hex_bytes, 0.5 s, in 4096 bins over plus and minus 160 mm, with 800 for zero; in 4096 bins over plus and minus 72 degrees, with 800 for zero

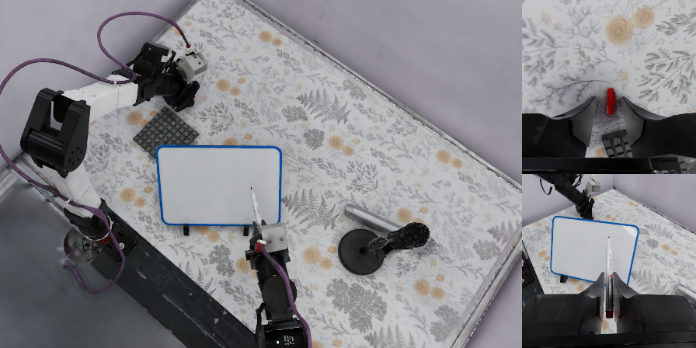R 0 874 159, -21 19 96, 98 3 21, 9. L -200 1068 557, 54 76 36, 56 0 -83, 44. Camera 1086, 0 96 29, 100 0 0

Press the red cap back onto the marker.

800800800800800800FFF84F7E27FF7FF8057FDFFF
